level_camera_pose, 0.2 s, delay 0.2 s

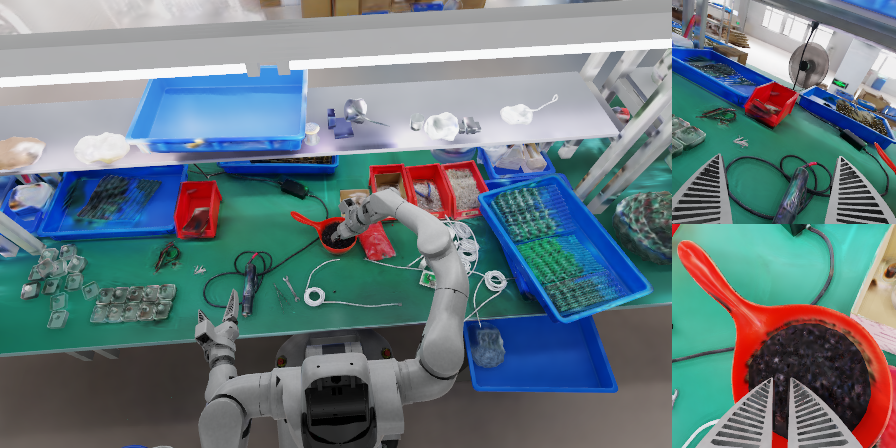R -22 1322 791, -41 89 18, 83 29 49, 14. L -405 1175 462, -30 36 89, 86 -30 41, 119. Camera 1407, -1 84 55, 100 2 0
R494830448459589518583529549014 L399794365470536589586470541119

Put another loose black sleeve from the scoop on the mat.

R494831448459589518583528549016
